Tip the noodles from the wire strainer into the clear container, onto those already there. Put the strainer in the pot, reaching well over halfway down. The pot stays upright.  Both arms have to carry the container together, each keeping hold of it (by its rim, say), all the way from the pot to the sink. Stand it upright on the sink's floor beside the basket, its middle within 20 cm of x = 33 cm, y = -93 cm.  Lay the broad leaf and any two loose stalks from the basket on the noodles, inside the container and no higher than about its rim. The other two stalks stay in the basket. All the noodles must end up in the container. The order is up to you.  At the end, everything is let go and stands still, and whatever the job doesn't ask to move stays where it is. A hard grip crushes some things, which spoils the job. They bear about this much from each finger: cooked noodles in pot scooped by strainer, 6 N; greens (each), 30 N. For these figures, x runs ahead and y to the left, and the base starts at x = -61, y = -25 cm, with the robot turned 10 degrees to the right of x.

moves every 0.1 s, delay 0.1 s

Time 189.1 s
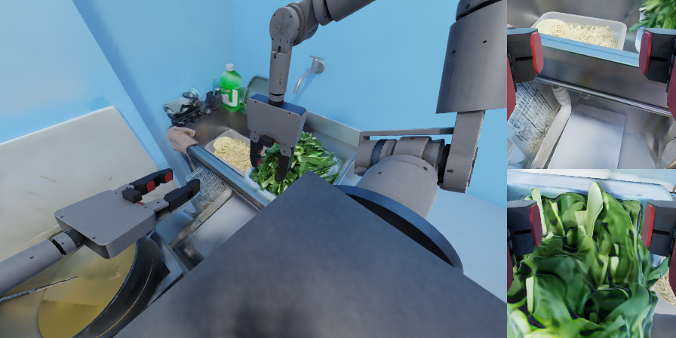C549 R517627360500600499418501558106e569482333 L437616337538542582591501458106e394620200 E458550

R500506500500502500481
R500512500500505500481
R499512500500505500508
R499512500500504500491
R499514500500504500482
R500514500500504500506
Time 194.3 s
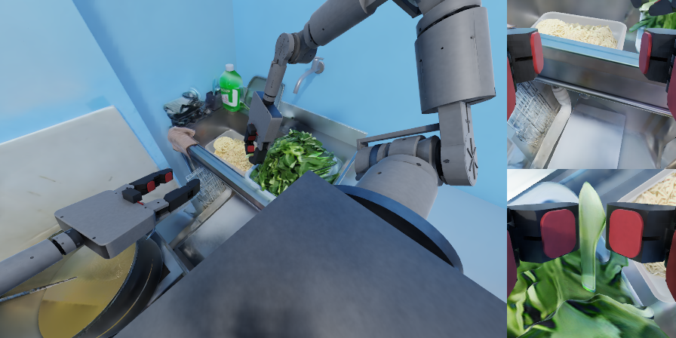C549 R497640389477597501471492596002e565492350 L436616337538542582591501458106e394620200 E458550

hold
hold
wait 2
R493503502499502501498e498503504
R477510508498506505498e494510512
R458519517498511509498e489519520
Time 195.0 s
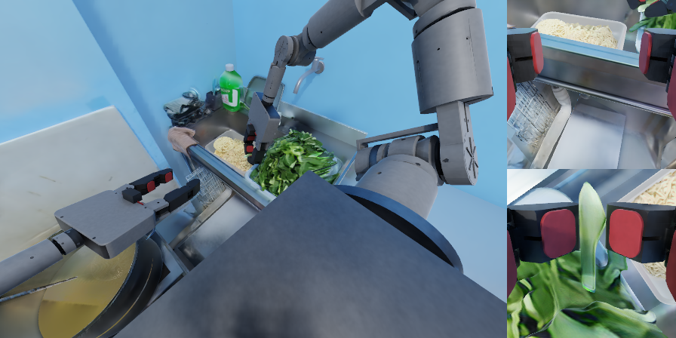C549 R495641389476597501474493596002e564495352 L437616337538542582591501458106e394620200 E458550

R446527527497516512498e485528527
R444536538496522513498e483538533
R454544550496528512498e484545534
R472553558497531510498e486549532
R492558561497532507498e489551528
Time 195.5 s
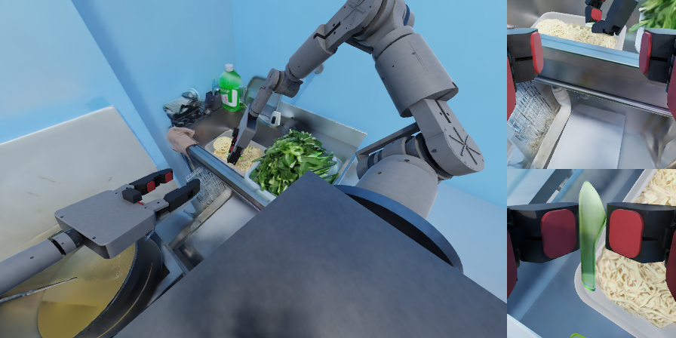C549 R467661412456589511519497598002e556514367 L436616337538542582591501458106e394620200 E458550

R512557560498531504498e493548523
R525554550498528502498e497542517
R530544539499522500498e498533512
R523529520499513499498e499520506
R509512506500505500498e500508502
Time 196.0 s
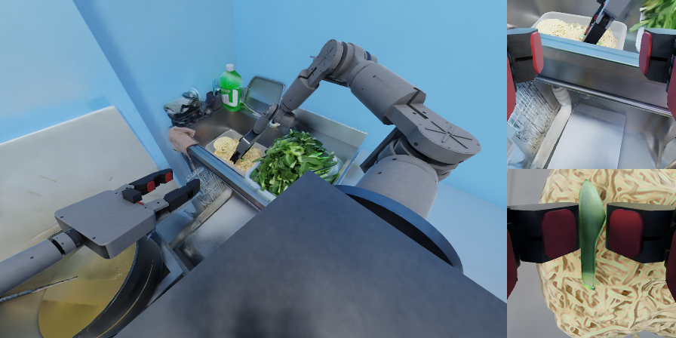C549 R478686435463589527559500581002e554533376 L437616337538542582591501458106e394620200 E458550

R501502501
hold
hold
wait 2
R500500500500500500514
R500500500500500499512
